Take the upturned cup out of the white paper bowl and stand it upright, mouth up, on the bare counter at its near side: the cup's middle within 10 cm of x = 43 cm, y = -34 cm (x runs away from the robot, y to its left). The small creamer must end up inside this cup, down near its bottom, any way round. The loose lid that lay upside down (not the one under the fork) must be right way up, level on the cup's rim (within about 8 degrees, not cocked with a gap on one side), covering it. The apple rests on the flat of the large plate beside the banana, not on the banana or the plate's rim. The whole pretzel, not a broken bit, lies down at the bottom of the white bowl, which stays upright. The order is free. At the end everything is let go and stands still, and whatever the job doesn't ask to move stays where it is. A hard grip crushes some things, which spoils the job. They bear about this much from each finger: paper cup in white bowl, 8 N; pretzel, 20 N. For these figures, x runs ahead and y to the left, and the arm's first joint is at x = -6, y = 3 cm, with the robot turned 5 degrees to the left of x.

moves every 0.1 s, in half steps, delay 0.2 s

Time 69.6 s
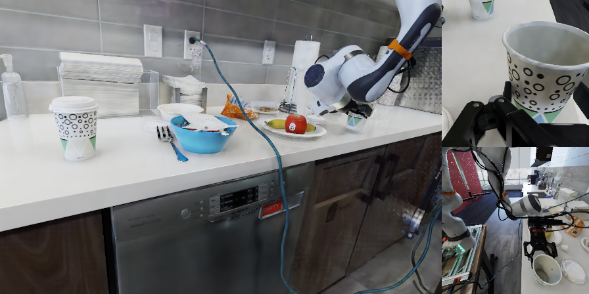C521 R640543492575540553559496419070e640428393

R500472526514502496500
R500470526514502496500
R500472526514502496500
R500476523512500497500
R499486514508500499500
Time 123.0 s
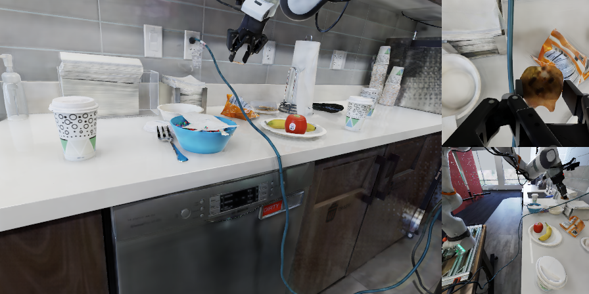C521 R516503478474584548590503543049e633429389

R441506468499490492500
R433510472499490492500
R420512469499490492500
R436510478501492493500
R433512478501492493500
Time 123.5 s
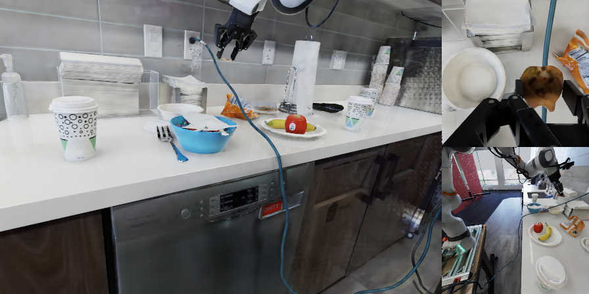C521 R506502471472584546588503548049e629431388

R429512480501492493500
R420512475502490494500
R435510482502492494500
R437528486502492491500
R436542490502492491500
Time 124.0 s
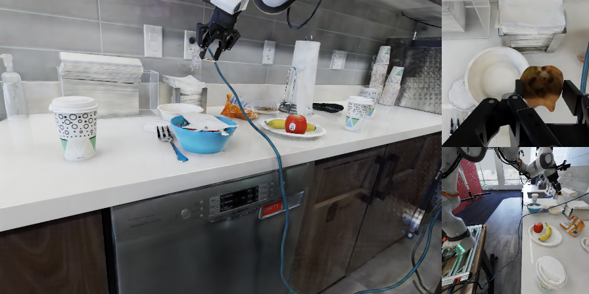C521 R492503465470584544585504552049e621437390

R435550492502492491500
R443568498502494494500
R451582507502496494500
R464578513502496494500
R469582519504498495500
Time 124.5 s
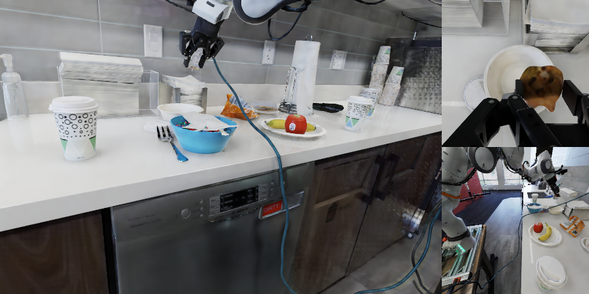C521 R482512461469585543583503555049e613446392

R471578520505498497500
R472572519
R478550515
R479540514
R482532514
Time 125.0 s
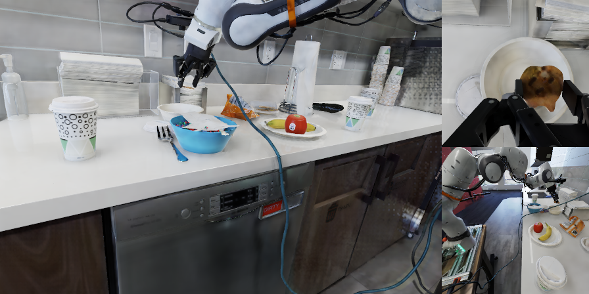C521 R478527463471586542583501556049e608456394

R483530512
R484530510
R485528509
R487524507
R488520508
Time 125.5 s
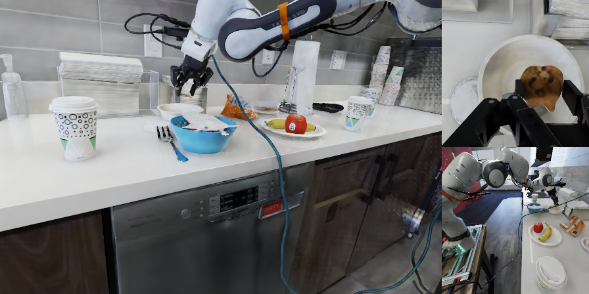C521 R476534465470586542583501556049e605462395

R488520508
R488520508
R489516507
R491510505
R493504505
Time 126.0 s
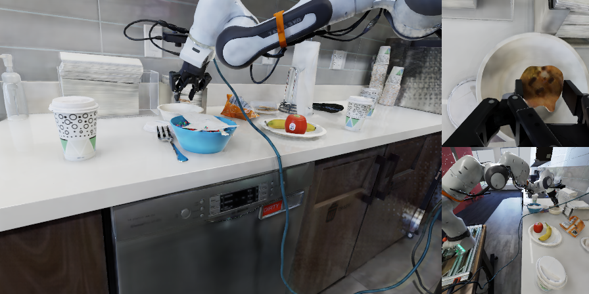C521 R475538465470586542583501556049e604464395

R493500505
R495500503
R496502502
hold
hold
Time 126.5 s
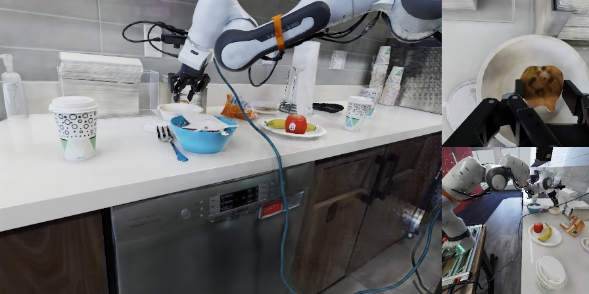C521 R474538466470585543583500556049e603466395

hold
hold
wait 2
R499524502
R495544503
R493546505
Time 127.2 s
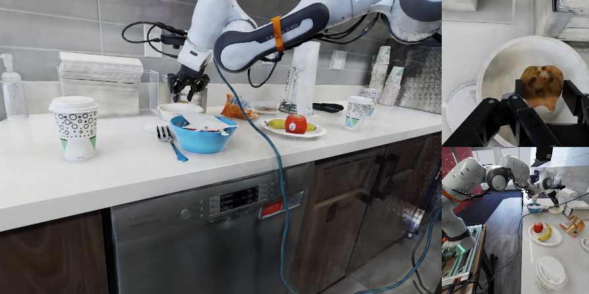C521 R474539466470585544583500556049e603467395

R489548507
R488542506
R488536506
R489526504
R492520504
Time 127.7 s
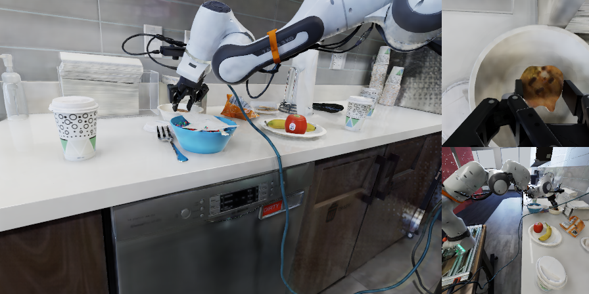C521 R474547467471585543583499556049e601472395

R493516505
R495514503
R496516502
R496518502
R496516502
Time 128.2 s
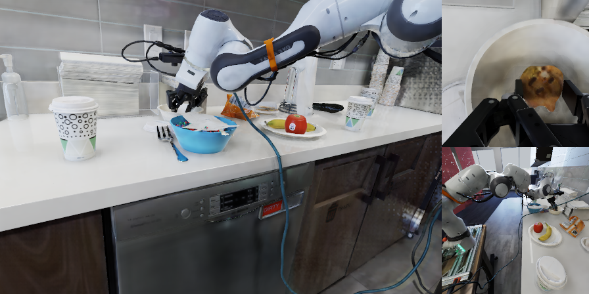C521 R473551467471585544583500556049e600475395

R496510502
R496504502
hold
hold
R499500502499500502509
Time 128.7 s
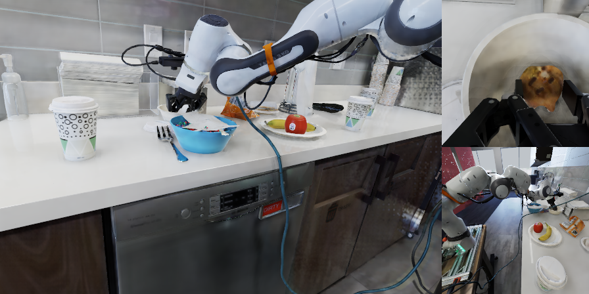C521 R473554467471585544583500556049e600477395

R500500500500500500509
R500500500500500500507
hold
hold
hold
